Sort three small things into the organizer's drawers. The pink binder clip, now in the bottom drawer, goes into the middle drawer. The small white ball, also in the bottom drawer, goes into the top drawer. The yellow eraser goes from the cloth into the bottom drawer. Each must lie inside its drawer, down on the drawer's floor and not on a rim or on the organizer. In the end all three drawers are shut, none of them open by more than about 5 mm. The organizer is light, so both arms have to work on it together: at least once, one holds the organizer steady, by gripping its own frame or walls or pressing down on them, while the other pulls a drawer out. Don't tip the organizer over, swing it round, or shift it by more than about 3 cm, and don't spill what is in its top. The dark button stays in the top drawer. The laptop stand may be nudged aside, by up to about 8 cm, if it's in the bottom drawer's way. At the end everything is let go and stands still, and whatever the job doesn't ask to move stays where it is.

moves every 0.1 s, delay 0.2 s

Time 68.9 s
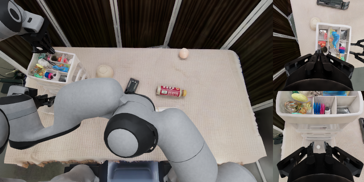C569 R388677311512582556598500479038e497600265 L396650358514599501482503402001e422552248

R503499521 L502535489496502499499
R500501516 L502535489496502499499
R497501510 L502535489496502499499
R494501506 L502535489496502499499
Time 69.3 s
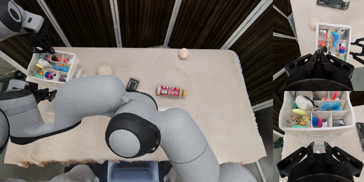C569 R391675317514581558597500477038e498599265 L396650358514599501482503402001e422552248

R493501504500497500500 L502535489496502499499
R493501504500497500500 L502535489496502499499
R493501504500497500500 L502535489496502499499
R493501503500497500500 L502535489496502499499
R493501503 L502535489496502499499
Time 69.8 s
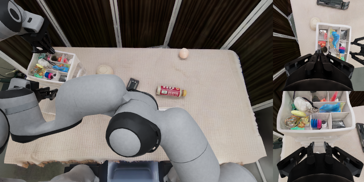C569 R391675318514580558597499477038e498599265 L396650358514599501482503402001e422552248

R494502502 L502535489496502499499
R495503501 L502535489496502499499
R496503500 L502535489496502499499
R497503499 L502535489496502499499
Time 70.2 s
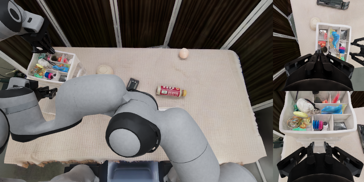C569 R390674319513580558598499479038e498599265 L396650358514599501482503402001e422552248

R498503499 L502535489496502499499
L502535489496502499499
L502535489496502499499
L502535489496502499499
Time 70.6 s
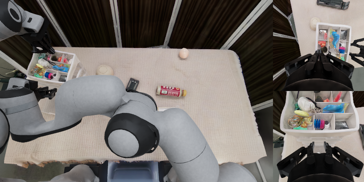C569 R389675319513580558598500479038e497600265 L396650358514599501482503402001e422552248

L502535489496502499499
L502535489496502499499
L502535489496502499499
R500499502500500500496 L502535489496502499499
R500499505 L502535489496502499499
R500500508500499500494 L502535489496502499499
R501501510 L502536489496502499499
